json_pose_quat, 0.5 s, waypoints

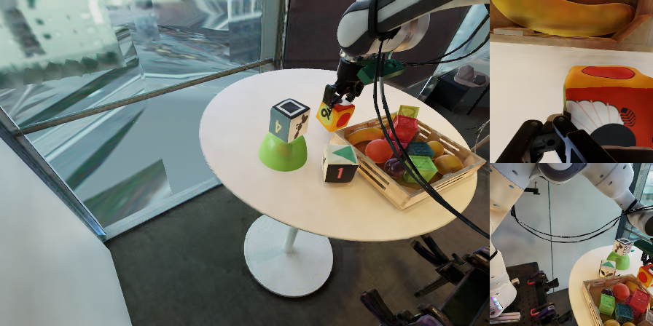R 698 -179 88, 2 0 -100, 11 99 0, 68. Camera 321 435 509, 58 -39 -71, -56 -83 1
{"arm": {"position": [0.698, -0.179, 0.088], "rotation": [0.011, 0.053, 0.999, -0.001], "gripper": 0.068}}

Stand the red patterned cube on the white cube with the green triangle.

{"arm": {"position": [0.687, -0.179, 0.105], "rotation": [-0.001, 0.053, 0.999, -0.003], "gripper": 0.028}}
